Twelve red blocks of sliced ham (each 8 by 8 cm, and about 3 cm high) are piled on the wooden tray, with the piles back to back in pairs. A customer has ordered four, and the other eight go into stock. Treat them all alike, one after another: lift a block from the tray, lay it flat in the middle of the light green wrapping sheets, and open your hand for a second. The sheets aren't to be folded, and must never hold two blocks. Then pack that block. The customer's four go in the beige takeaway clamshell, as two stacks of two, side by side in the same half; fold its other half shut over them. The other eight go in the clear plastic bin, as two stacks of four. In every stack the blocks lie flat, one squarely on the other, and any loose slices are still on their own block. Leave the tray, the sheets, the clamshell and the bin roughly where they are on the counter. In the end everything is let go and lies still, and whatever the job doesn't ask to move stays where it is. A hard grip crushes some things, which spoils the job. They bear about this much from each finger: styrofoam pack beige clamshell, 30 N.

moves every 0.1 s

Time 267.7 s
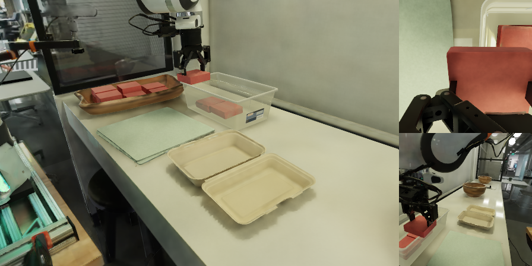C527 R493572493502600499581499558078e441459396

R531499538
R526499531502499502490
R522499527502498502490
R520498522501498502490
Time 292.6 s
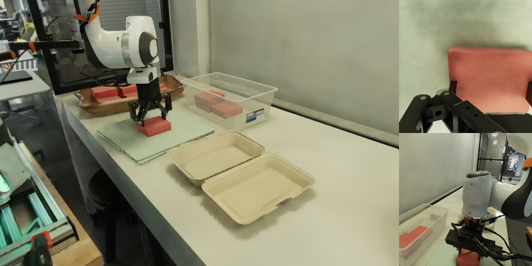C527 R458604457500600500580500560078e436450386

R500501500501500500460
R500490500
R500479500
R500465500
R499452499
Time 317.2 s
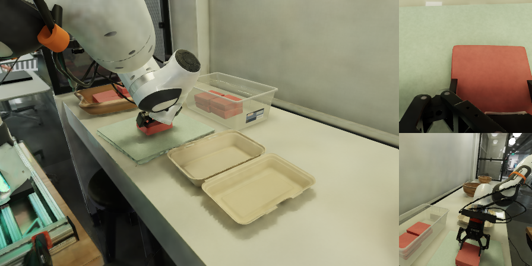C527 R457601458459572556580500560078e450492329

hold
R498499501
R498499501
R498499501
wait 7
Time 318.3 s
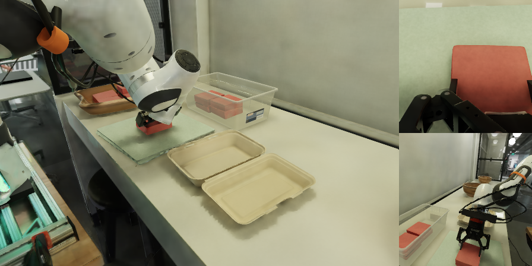C527 R457601458458572556580500560078e450492329

R500500499500500500514
R500500499500500500511
R500500499500500500511
R501500499500500500505
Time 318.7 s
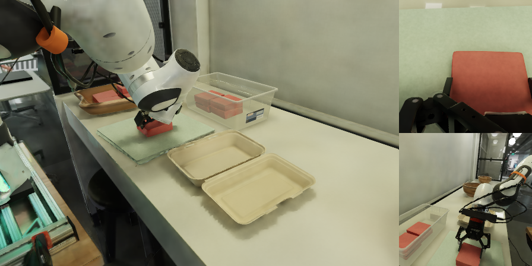C527 R457600459459572556580500560089e450492329

R501502499496500498500
R500503498492500495500
R501504498487500491500
R502506498481500486500
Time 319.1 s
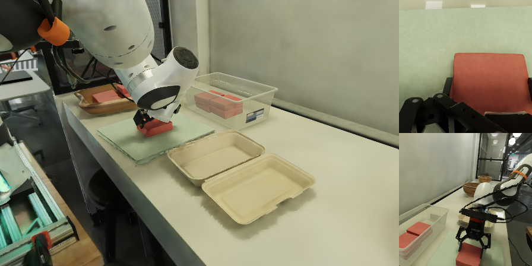C527 R456600459459573555580500560089e450490330

R504507497477500483500
R506508495474500480500
R509508493474500479500
R512507491474501478500
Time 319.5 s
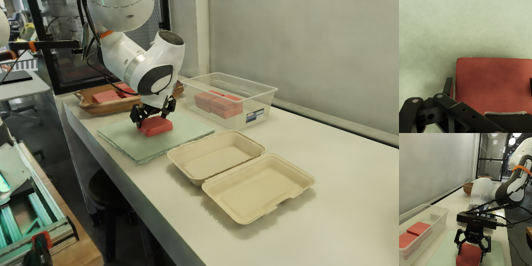C527 R454602460469587537580503560089e451473349

R514505491475501478500
R514503491476501478500
R514501492477500478500
R514501493478500478500
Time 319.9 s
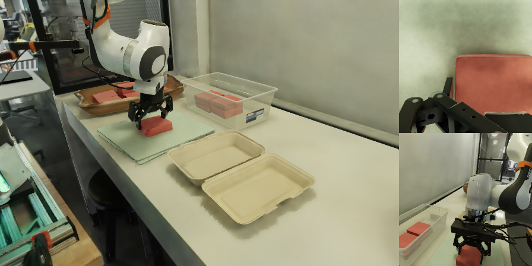C527 R455604458483597517580503560089e446459369

R513500494481500481500
R513499494483500483500
R512499496489500488500
R512499497493500491500
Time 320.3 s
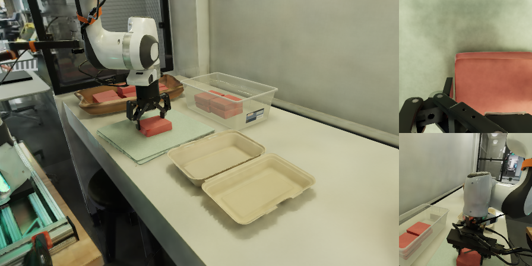C527 R455604457495600503580503560089e440453381

R512499498496500494500
R512499498497500495500
R511499499498500495500
R511499500498500495500
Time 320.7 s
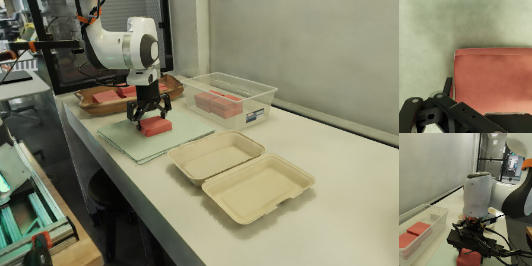C527 R456605456497600501580502560089e439453382

R509498502499500496460
R506498503499500497460
R503498503500500498460
R502499502500500499460
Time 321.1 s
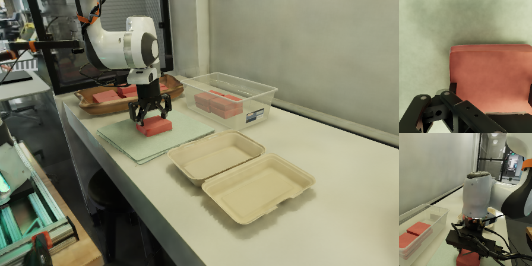C527 R457604456499600500580501560078e438452383

R502499502501500499460
R501500501501500500460
R500489501
R499477501
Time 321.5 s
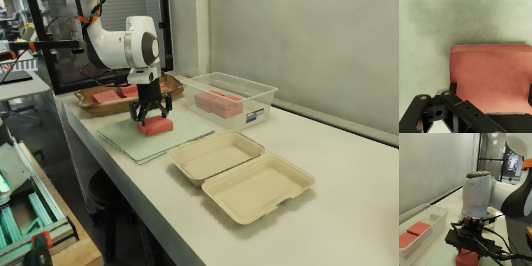C527 R458604457501600500580500560078e437451383

R499463500
R497452497
R496448494
R496447491
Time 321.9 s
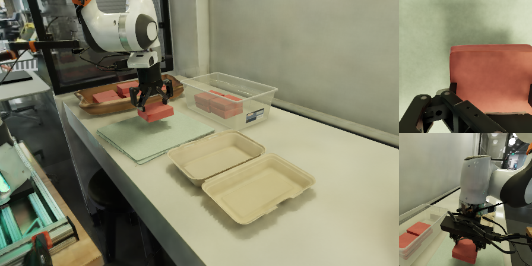C527 R460591460500600502581499558078e431446380

R500451494
R505454499
R514463508
R521470517
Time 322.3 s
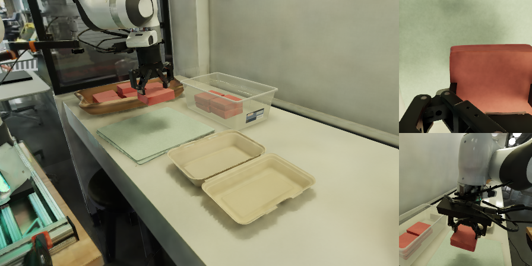C527 R462579461502600500581498559078e421439378

R527479526
R529486533501499504490
R529493539501499505490
R530499541502498506490
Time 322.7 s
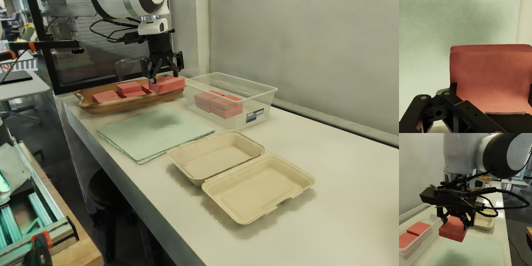C527 R472572469505600499581497558078e425442381

R532503541502498506490
R533506541501499506490
R534507541501499506490
R534507542501499505490
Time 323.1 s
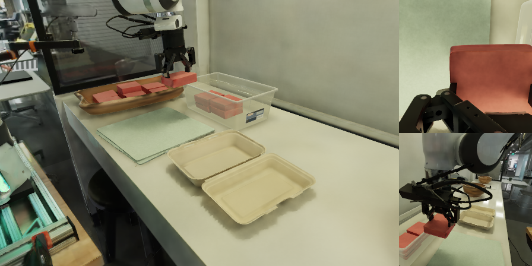C527 R481571480504600499581497559078e434449385

R535506542501499505490
R535506542501499505490
R536506541501499505490
R536507541501499505490
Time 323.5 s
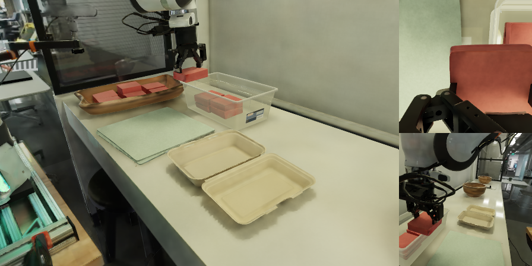C527 R491570491504600499581497558078e441457391

R536507539501499505490
R533508535501498504490
R528509528500498504490
R524509523500498504490
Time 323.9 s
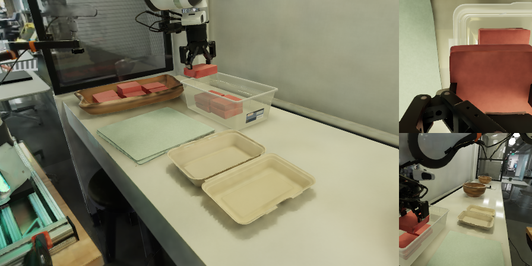C527 R499570500504600500582497558078e445466399

R520509519500498504490
R518508516500498504490
R516508513500497504490
R513509509500497504490
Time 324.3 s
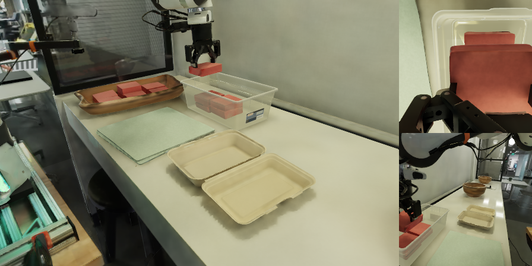C527 R504570506503600500582497558078e446471403

R512509507500497504490
R511510506500498504490
R510510505500498504490
R510511505500498504490
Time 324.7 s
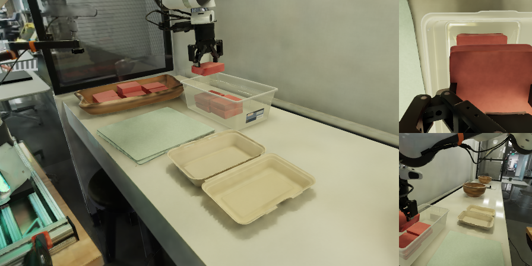C527 R506570508503600500582498558078e447474406

R508510503500497504490
R507510501500497504490
R505509499500497503490
R504509497500498503490
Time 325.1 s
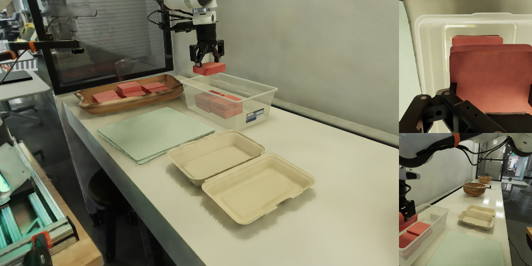C527 R507570510503600500581498558078e447477407

R503509497500498503490
R503509496500498503490
R502508497500498503490
R501505498500499503490
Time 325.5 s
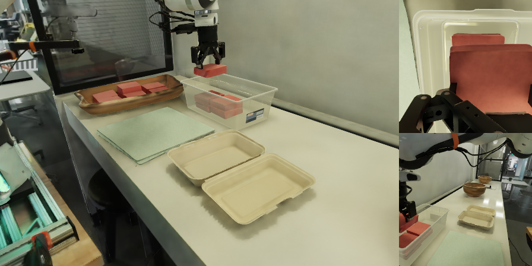C527 R508572509502600500581499559078e448478408

R500502499
hold
R497498501
R496497502
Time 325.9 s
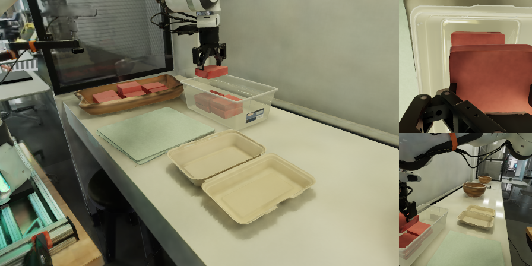C527 R509573508501600499580500560078e448479408

R496498502
R496498501
R498499500
hold
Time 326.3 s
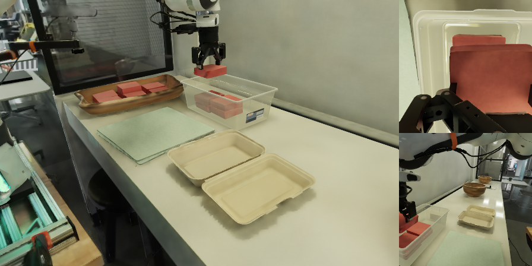C527 R508573509499600500580500559078e448479408

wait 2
R500509500
R500519500
R500529500
R502535501
R504534502
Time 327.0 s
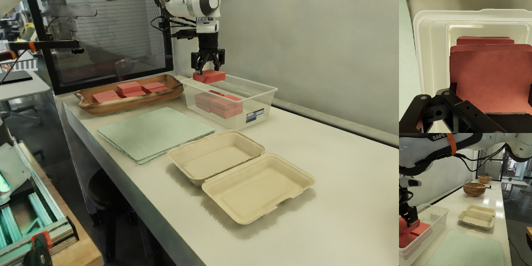C527 R506579508497600499581503559078e449482408

R505529504501500497490
R506524504501499496490
R507519504501499496490
R508516504501499495490
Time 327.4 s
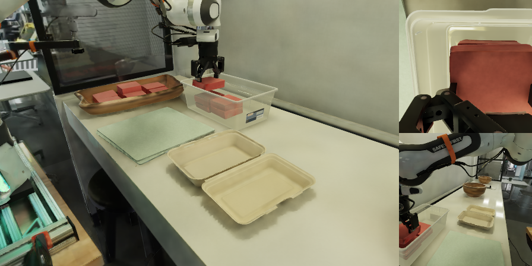C527 R506585508495600499581504559078e450485409

R508513504501499495490
R508513503501500495490
R507514502501500495490
R507514502501500495490
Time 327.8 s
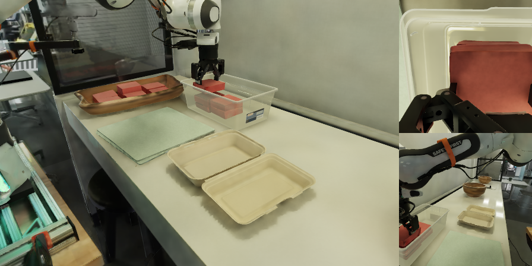C527 R506587508496600499580504559078e450486409

R506512502501500495490
R506509502501500496490
R506507502501500496490
R506506502501500495490
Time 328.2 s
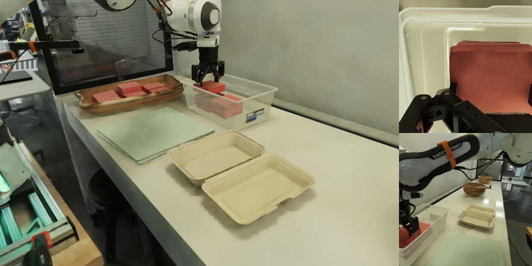C527 R506589508496600499580504559078e451486409

R506505502501500495490
R506505502500500495490
R504505501500500497490
R501504500
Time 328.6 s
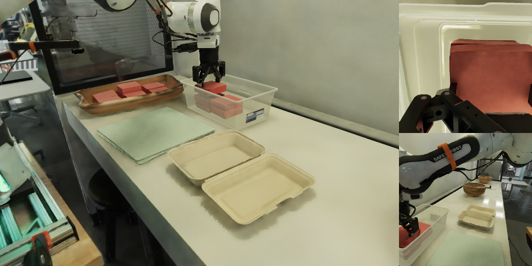C527 R507590508499600500580501560078e451487409

R500502500
hold
hold
hold
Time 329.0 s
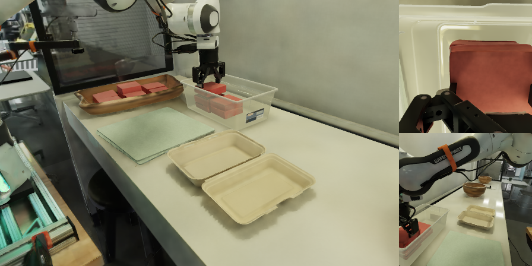C527 R507591509499600500580500560078e451487409

hold
R500498499500500500514
R500498499500500500511
R500498499500500500511
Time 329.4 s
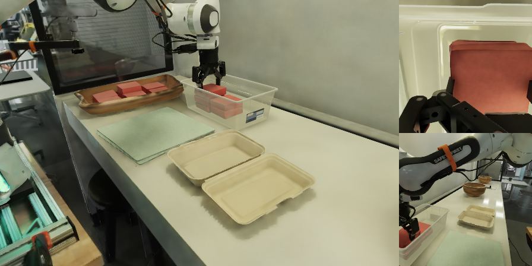C527 R508591509499600500580500560084e451487409

R500498499500500500505
hold
hold
R498490498
R496480497
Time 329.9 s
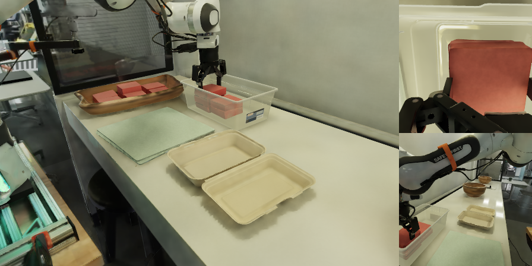C527 R508589509500600500580500560089e450486409

R495466498
R493457499
R483455501
R474457503498500503500
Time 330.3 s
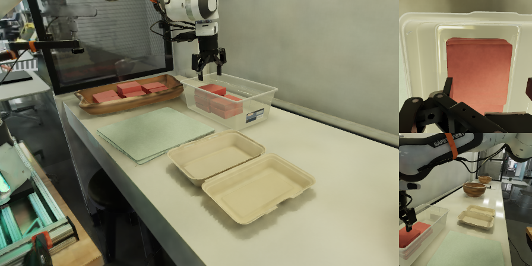C527 R508578511503600501580497560089e449481409

R462469507498500503500
R454480510498500504500
R449493512498501504500
R448501513498501503500
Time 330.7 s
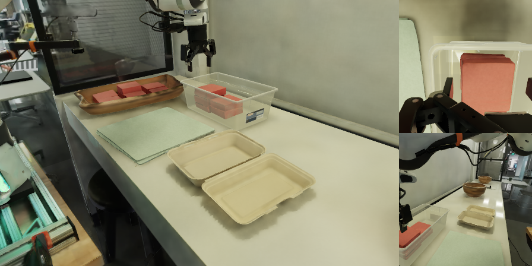C527 R497571515502600501580498560089e446475409

R449505513498501503500
R450506515500500503500
R452505517502500503500
R454505518503501503500
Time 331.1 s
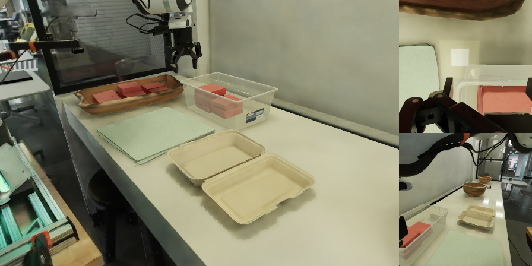C527 R483574520501600500580499560089e443474411

R454504519506501506500
R453504519510502508500
R453504519512502510500
R453504518515502512500
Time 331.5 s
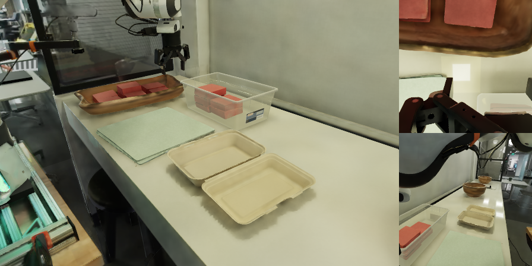C527 R469576527495599509581498559089e443473411

R454503517516503513500
R454502517518503514500
R453502518518503515500
R452502520519503516500
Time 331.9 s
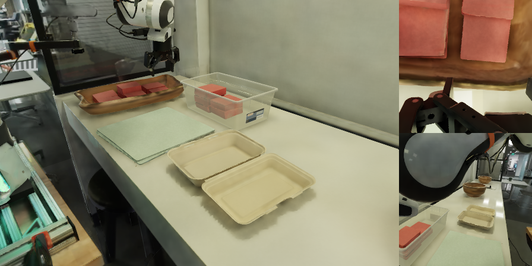C527 R456578532486596525582497557089e445473407

R451503522520503516500
R451503524520504517500
R452503525520504517500
R453502526519503516500
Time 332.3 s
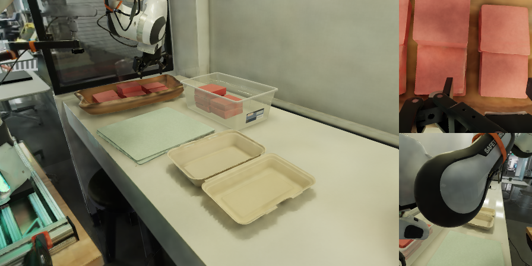C527 R442580538475587542583497555089e449477404

R454500527517503515500
R455499527516503513500
R457500527512503510500
R461502526508502508500
